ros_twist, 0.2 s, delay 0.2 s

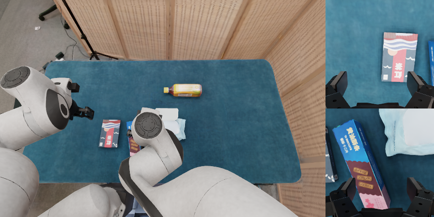R 294 109 153, 9 17 -98, -4 -98 -17, 66. L 334 377 213, 3 1 -100, 15 -99 0, 76. Camera 156 -5 867, 37 7 -93, 14 -99 -2

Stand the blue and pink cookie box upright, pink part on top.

right_twist: {linear: {x: -0.046, y: 0.052, z: -0.021}, angular: {x: -0.13, y: -0.23, z: 0.34}}
right_gripper: {position: 0.074}
left_twist: {linear: {x: -0.033, y: 0.116, z: 0.020}, angular: {x: -0.01, y: 0.03, z: -0.04}}
left_gripper: {position: 0.085}
